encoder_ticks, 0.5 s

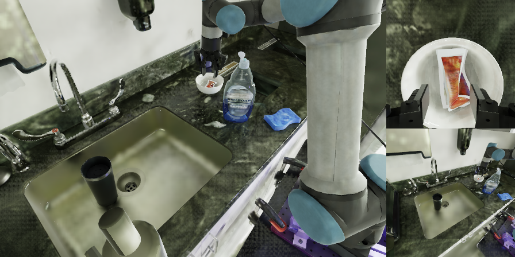R joints -207 -63 87 -115 -90 45, 639 -179 85, 0 1 -100, -95 -30 -1, 41. Camera 116 489 576, 49 -53 -69, -74 -67 -1
-312,1333,3043,745,1026,2559,41

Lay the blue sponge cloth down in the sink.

-354,1272,3115,733,1026,2551,41
